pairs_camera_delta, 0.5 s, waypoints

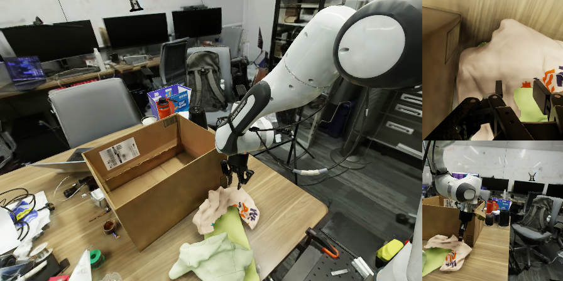R 96 177 833, -4 88 48, 80 32 -51, 37. Camera 761, -6 -80 -59

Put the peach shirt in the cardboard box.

position x=-4 y=+48 z=+30 rotation rx=-0.3 ry=-0.7 rz=-0.1 grip=-1
